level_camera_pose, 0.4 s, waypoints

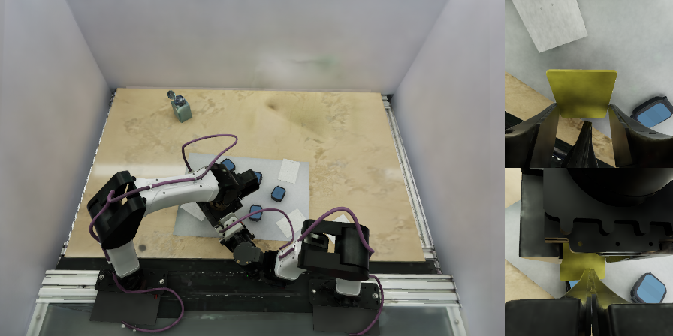R -55 903 333, -50 21 84, 82 -20 54, 0. L -76 906 358, -20 95 25, 78 1 62, 53. Camera 966, 2 86 50, 100 -2 0
R486726333450521584582480554000 L481727340480595525578501562053

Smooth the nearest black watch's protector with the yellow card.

R489729333452520585583481552000 L480727340478594528578500562013
